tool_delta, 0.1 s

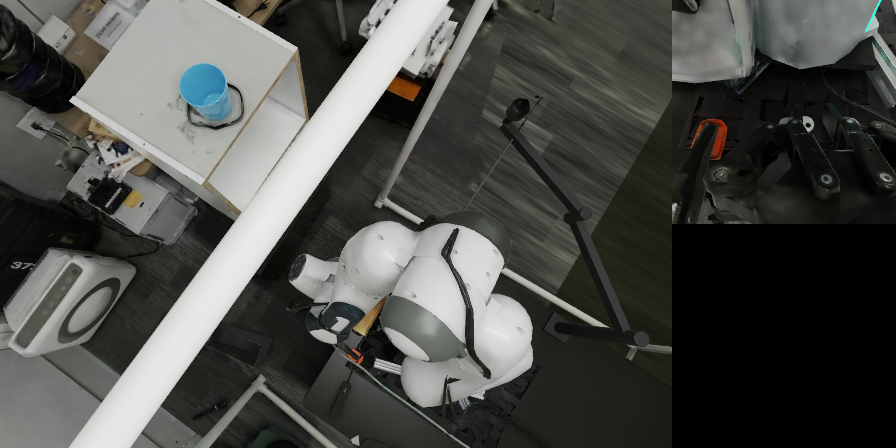R 138 1195 -68, 66 64 -39, -50 -1 -87, 29. Camera 1224, 0 99 17, 100 0 0

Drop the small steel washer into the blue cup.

R495498508500500500501
